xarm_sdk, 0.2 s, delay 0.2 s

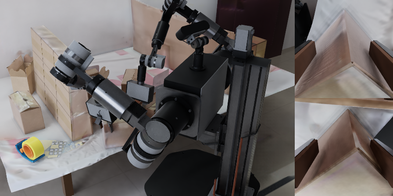R 410 -60 125, 1 21 -98, -100 4 0, 56. L 477 134 124, -2 -21 -98, 100 -5 0, 57. Base. Head -22 47. Camera -432 1371 1191, 41 -76 -51, -88 -48 0
right.set_servo_cartesian([410.2, -59.5, 124.6, -180.0, 11.9, -92.4])
right.set_gripper_position(639)
left.set_servo_cartesian([476.5, 133.8, 124.2, -179.7, 12.1, 87.1])
left.set_gripper_position(656)
base.move(0.0, 0.0, 0.0)
head.move(-22.3, 46.9)

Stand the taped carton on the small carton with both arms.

right.set_servo_cartesian([409.9, -55.4, 125.0, -180.0, 12.0, -92.5])
left.set_servo_cartesian([477.0, 129.1, 124.4, -179.8, 12.2, 86.9])
left.set_gripper_position(641)
